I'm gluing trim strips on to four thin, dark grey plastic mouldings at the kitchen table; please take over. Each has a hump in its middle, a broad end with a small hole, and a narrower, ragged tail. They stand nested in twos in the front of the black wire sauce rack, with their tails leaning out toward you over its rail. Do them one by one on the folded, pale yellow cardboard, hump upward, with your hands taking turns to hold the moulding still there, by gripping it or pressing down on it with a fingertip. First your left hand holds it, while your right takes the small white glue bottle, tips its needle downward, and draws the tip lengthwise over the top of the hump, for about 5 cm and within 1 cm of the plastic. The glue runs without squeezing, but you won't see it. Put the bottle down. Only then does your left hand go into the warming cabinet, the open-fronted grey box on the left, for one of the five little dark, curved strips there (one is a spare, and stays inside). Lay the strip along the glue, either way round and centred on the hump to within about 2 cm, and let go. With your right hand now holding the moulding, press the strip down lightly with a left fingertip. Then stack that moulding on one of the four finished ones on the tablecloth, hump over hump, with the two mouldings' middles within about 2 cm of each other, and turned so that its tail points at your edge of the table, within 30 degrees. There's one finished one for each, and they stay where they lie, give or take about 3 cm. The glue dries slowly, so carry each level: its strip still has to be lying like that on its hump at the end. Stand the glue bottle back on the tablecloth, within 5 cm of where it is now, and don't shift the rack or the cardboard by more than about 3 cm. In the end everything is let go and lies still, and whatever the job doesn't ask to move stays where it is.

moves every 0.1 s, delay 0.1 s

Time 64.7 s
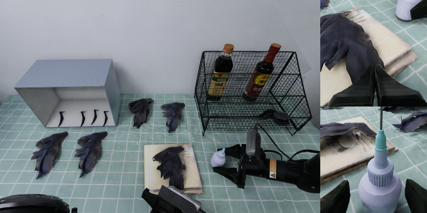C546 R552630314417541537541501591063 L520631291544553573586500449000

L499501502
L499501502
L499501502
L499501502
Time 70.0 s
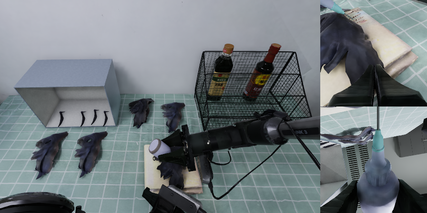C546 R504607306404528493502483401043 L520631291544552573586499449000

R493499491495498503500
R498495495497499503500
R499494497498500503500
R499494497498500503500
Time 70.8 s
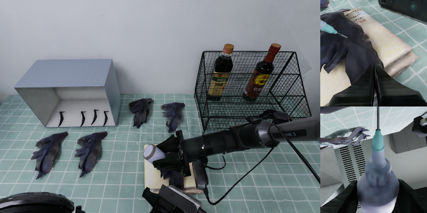C546 R501607303404525490505478403043 L520631291544552573586499449000

hold
hold
hold
hold
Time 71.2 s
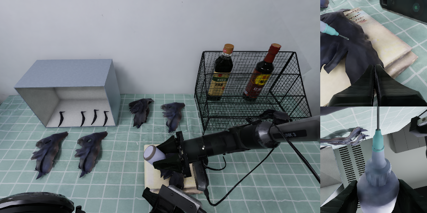C546 R501607303404524489505477403043 L520631291544552573586499449000

hold
R499504500502499499500 L499500500500500500505
R498509500504497499500
R498507505505498500500
R498503511505499500500
R497499515506499501500
R498498518506500501500
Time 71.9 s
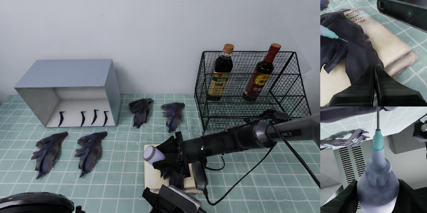C546 R500609304404525489506480402043 L520631291544552573586499449000

R499500519506500501500
R499501519506500500500
R498502519506500500500
R498503518506500501500
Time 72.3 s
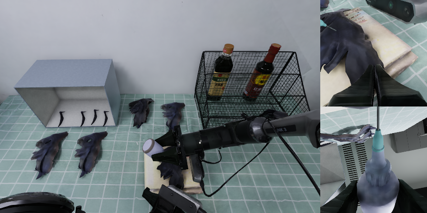C546 R500608309403524491505483402043 L520631291544552573586499449000

R500503518506501501500
R501502518506501501500
R507489518509502500500
R513477517512503500500
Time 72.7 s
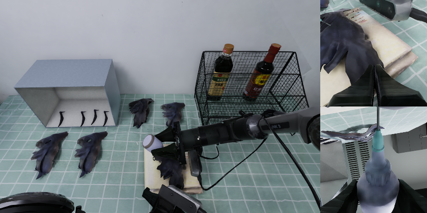C546 R500609314403523493504487401043 L520631291544552573586499449000

R517481512522498491500
R519491506531493482500
R521503502541487471500 L499490500
R524508502549483465500 L499479499
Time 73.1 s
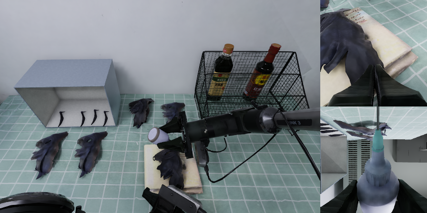C546 R504604316406533496507508401043 L520631291544552573586499449000

R526508503554480463500 L488467495
R526508504556478462500 L479456492501499499500
R526507505556476463500 L462459507499495500500
R527507505555475464500 L449467522496491501500
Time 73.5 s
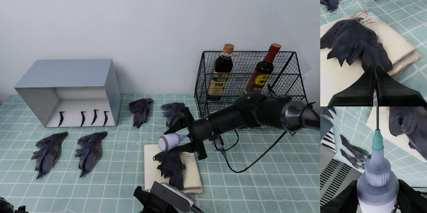C546 R513606315424565504540551424043 L513624290541556572587500451000

R529507505555472465500 L439475536493487501500
R529506506555470466500 L436479541493485501500
R530502508556468468500 L437483542494484501500
R529499509557467470500 L438485541494484501500
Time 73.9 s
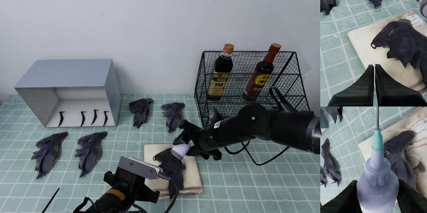C546 R522610313447581525577559476043 L491619300527565571594498466000

R532496509558466473500 L439488539494484501500
R532493509560465475500 L440490539494484501500
R530495508555464478500 L441491540495485500500
R526498506550462480500 L441492542495486500500
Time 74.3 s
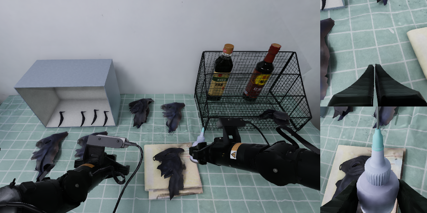C546 R535613313456573552589529535043 L467621311510575565599497488000

R520501504539463486500 L437496542493488499500
R516504501531464490500 L435499543492490499500
R512509498521466497500 L438499541494493498500
R511511495515468503500 L441499539496496498500
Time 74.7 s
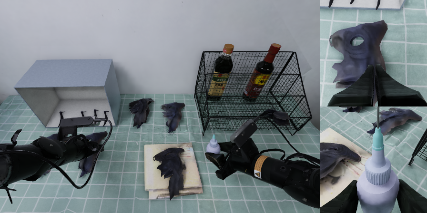C546 R546617315447560560572494569043 L445623321502583555600493507000

R510512493509469512500 L455496533499499498500
R509511491506470518500 L466494528501500498500
R504513495505477516500 L482491520503501500500
R499516497506484513500 L493489515504501501500
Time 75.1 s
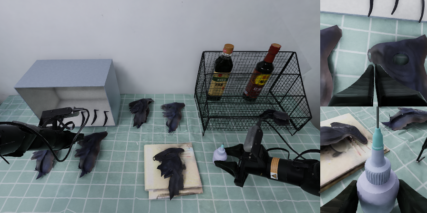C546 R552625314427551545550497586043 L429626328503587550599490512000

R496514499506491508500 L498488512505501502500
R495508501506495505500 L499487512505501502500
R496501503505497504500 L499487512505501502500
R497500502503498502500 L499487512505501502500
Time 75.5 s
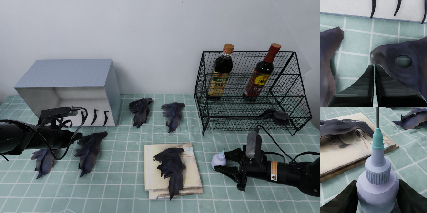C546 R552630313419544539542498591043 L429626329504587550599489511000

R498500502502498501500 L499489510504501502500
R499500501 L499492507503501502500
R499501502 L500494504
R499500502 L500496502
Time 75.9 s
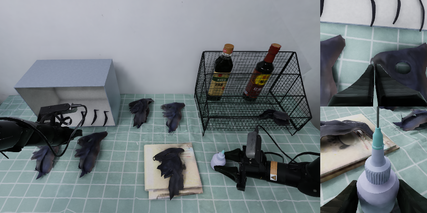C546 R552630313419543539542498591043 L428624331503585552599490511000

R499500501 L500497501
hold
hold
hold
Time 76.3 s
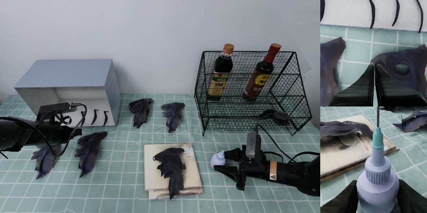C546 R552630313418542539541497591043 L428624331503585553599490510000

hold
hold
hold
R500501500500500500522 L499500500500499500522
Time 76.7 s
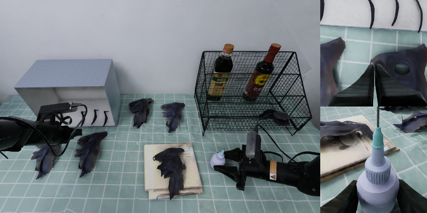C546 R551630313418542539541497591043 L428624331503585553599491510000

R500500500500500500522 L500500500500499500522
R500499500500500501514 L500500500500500500513
R499496501
R499496501
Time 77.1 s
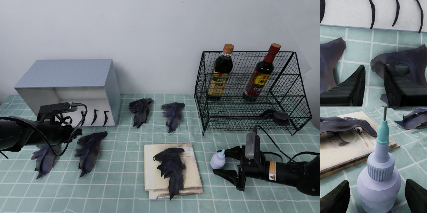C546 R552631313418544538541496591063 L428624332502585553599491510021

R499496501
R499496500
R510489495500507501500 L500506512
R522482490500513501500 L500511525
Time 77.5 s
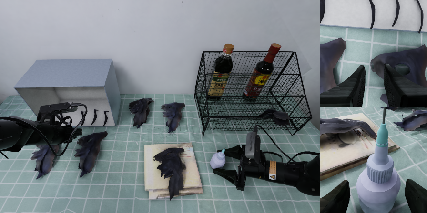C546 R552631314418543539541496591063 L428623332502585553599491510021

R527479487500516500500 L500517537
R525480485500516500500 L500521542
R515487490500511500500 L500520536
R506494493500505500500 L500518529
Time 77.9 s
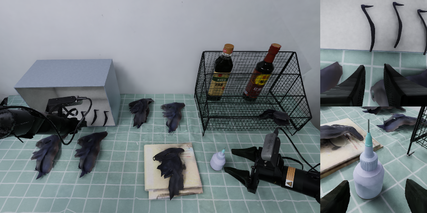C546 R561624311426542552555494583063 L428627344503584554599491509021

R501498496 L500513516
R500499497 L500509507
R499499497 L500506501
R499499497 L500505499
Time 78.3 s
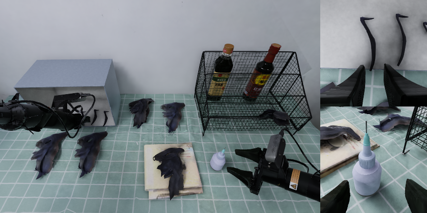C546 R562623311427542554558494582063 L427630350503584554599491510021

R499499497 L500505499
L500505499
L500504499
L500503499
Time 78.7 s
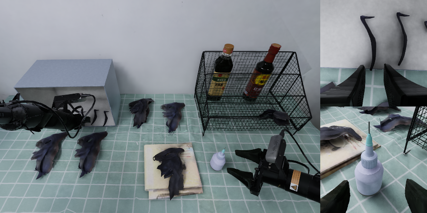C546 R562623310427542554558495581063 L427631350503585553599491510021

hold
hold
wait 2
R500500500500500500460 L500503509501499499500
R500500500500500500460 L500505519
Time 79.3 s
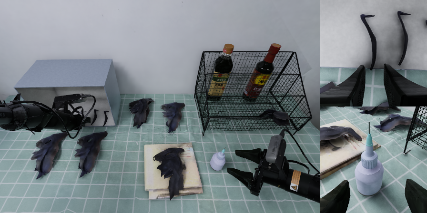C546 R562623310427542554558495581057 L427632350503585553599491510021

R500500500500500500460 L500507524501498500500
R500500500500500500469 L500507524
R500500500500500500482 L500509517
L499510511
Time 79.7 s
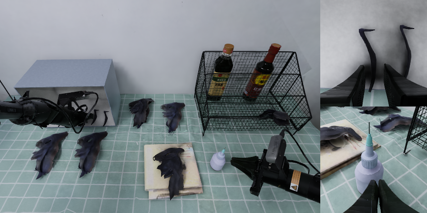C546 R562623310427542554558495581001 L427634357502585553599490512021

L499507505
L500507501
L500506498
L501507497
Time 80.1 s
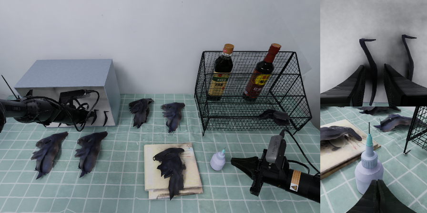C546 R562623310427542554558495581000 L427635360501584555599491512021

L501507497
L501507497
L501506497
L501506497
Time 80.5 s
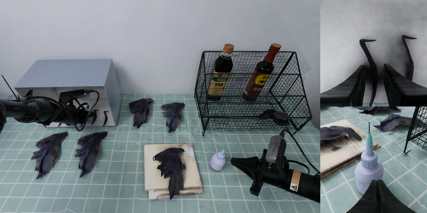C546 R562623310427542554558495581000 L427635360501584555599491512021

L501506497
L501505497
L501505497
L501505497
L501505497
L501505497
L501505498
L500505497
L501505497
R500500500500500500506 L501505497498500499495
L501505497498500499495
L501505497498500499492
L501504497498500499493
L501504496498500499494
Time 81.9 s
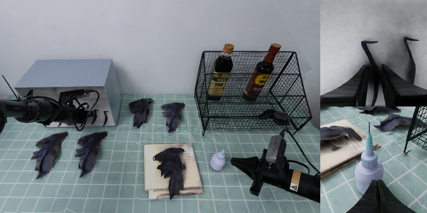C546 R562623310427542554558495581000 L426635360500583555599492512013

L502504496498501499495
L503504496498501499495
L504504496498501499495
L504504496498501499495
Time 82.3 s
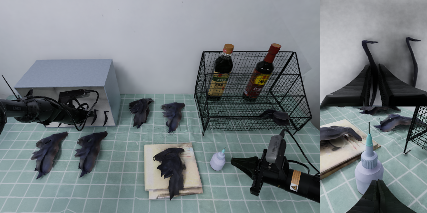C546 R562623310427542554558495581000 L426635360500583555599492513008

L503503497499501499495
L504493487499501499506
L503484478
L504477458
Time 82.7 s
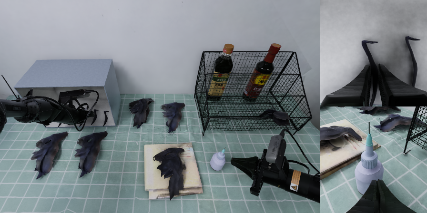C546 R562623310427542554558495581000 L426635359500584554599492512008

L502471445
R500494502503501493500 L507461440503499501500
R500488503507501486500 L510452442506498502500
R501481505511503478500 L524455457508497501500
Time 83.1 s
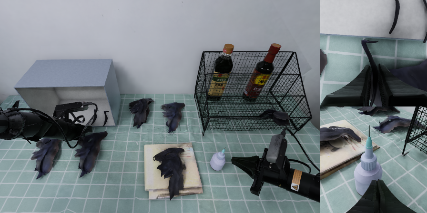C546 R562621310429543556558490581000 L432632337505588547599489511008

R502477506514505474500 L538463470508499501500
R503469508515509475500 L541471485508499501500
R504463511515512477500 L537473494509498501500
R505452514512518485500 L533474501511498500500
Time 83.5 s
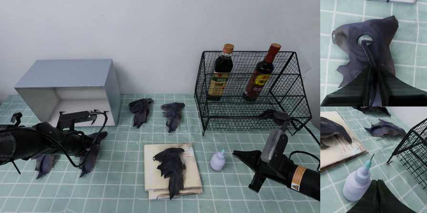C546 R561611311444548567553460574000 L446626322506590544599489510008

R506445515508522492500 L534474503512499498500
R505438518499525504500 L539474503512499497500
R502435520492526512500 L544474502512500496500
R490447521481524517500 L557473497511500495500
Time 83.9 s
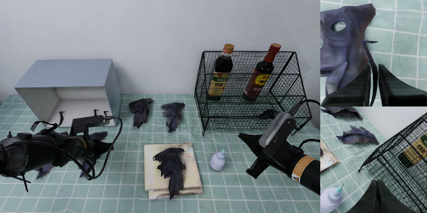C546 R560594316463546581563448558000 L456625318503589545599491511008

R479460522473521518500 L567474491509501494500
R462481521467513515500 L580474485508501492500
R450497521464507512500 L590472483508501490500
R444511520462504509500 L593476483507501490500
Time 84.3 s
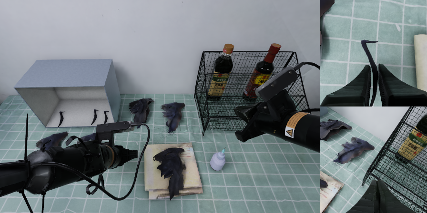C546 R553580324471561574582477552000 L477623312504587548599491509008

R441516518462504508500 L590479484506501490500
R442531511459503507500 L580483489505500491500
R444544504456503505500 L574486492504500492500
R454560493455502502500 L561487496503500492500
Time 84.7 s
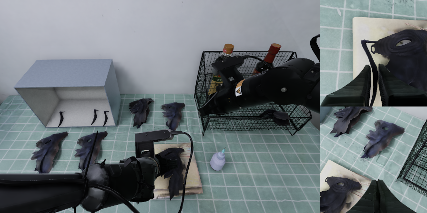C546 R535587331469584544586505551000 L503622306507586551599488507008

R463568485456501500500 L551487499503501493500
R471568480460500499500 L534486501502500492500
R474563480464500498500 L522484502502500492500
R479547483472500499500 L515483503501500492500
